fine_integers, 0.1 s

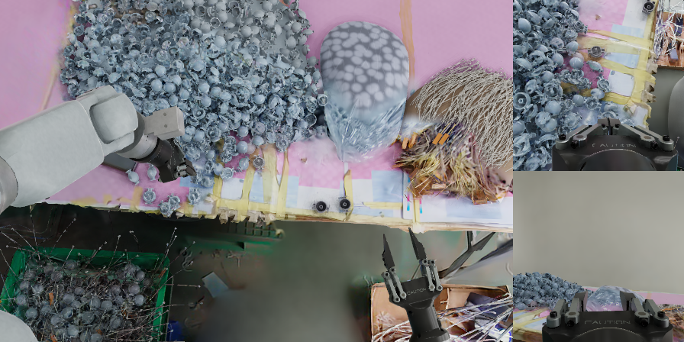R 419 -198 90, 93 31 17, 31 -95 5, 47. L 532 187 49, 8 -36 -93, -98 -21 0, 3. Camera 121 38 1156, 36 2 -93, 6 -100 0
41913,-19753,8971,-18665,-3502,-22297,4692,53182,18706,4896,22324,-18109,4273,299

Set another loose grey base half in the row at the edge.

41926,-19769,8986,-18659,-3476,-22312,4830,52857,18118,5312,22305,-18069,4351,0
